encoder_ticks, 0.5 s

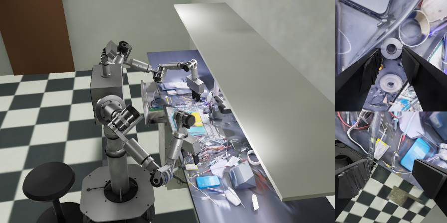R joints 125 -45 -65 -113 68 137 0, 349 -453 111, 24 3 -97, 58 -80 12, 72. L joints 22 82 -61 -65 -41 109 -75, 538 269 15, 12 6 -99, 43 -90 0, 36. Camera 68 -1616 1218, 11 82 -56, 99 -14 0
3474,1532,1308,768,2817,3609,2050,72,2297,2980,1358,1313,1582,3284,1194,36

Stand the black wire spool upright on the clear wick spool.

3474,1532,1308,768,2817,3609,2050,72,2298,2980,1357,1303,1582,3290,1192,27
